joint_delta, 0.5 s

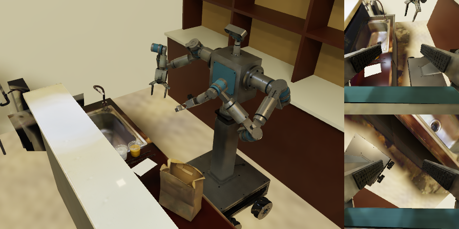R joints 143 -47 -94 -117 72 140 1, 331 -406 186, 22 6 -97, 61 -79 9, 93. L joints -149 -76 133 -102 -83 86 23, 430 28 356, -5 -74 -67, -100 7 0, 92. Torso joints 28. Base. Camera 1390 1288 1393, -47 -68 -56, -82 57 0

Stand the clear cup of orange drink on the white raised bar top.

B524499499
